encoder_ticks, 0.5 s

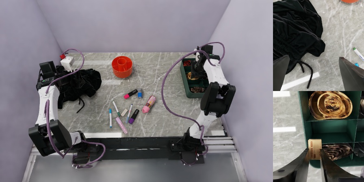R joints -12 105 90 -50 -2 -10, 406 -382 146, 42 -3 -91, -2 -100 2, 20. L joints 18 73 62 -35 33 20, 332 335 217, 73 -33 -60, -32 -94 12, 86. Camera -175 11 956, 50 -2 -86, -1 -100 2
1913,3248,3077,1474,2022,1934,20,2255,2875,2755,1646,2429,2279,86

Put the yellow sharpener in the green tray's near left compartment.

1865,3376,3152,1406,2007,1866,0,2255,2875,2755,1646,2429,2279,86
